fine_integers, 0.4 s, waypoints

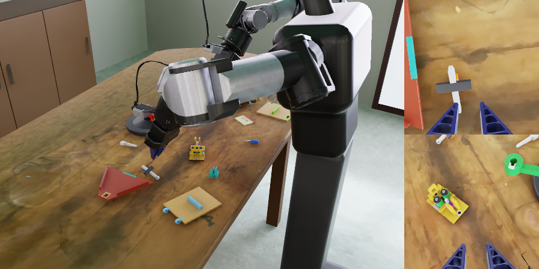R 359 -45 172, 20 71 -68, 92 -37 -11, 20. L 386 257 76, 43 -4 -90, -10 -100 0, 22. Camera -241 1130 788, 40 -76 -51, -88 -47 0
35879,-4544,17160,-20792,-13369,-8136,2018,38644,25654,7609,30409,-1473,6845,2168

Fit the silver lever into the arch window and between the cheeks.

35878,-4563,17140,-20785,-13369,-8129,2021,39296,27336,7660,30642,-169,7110,2209
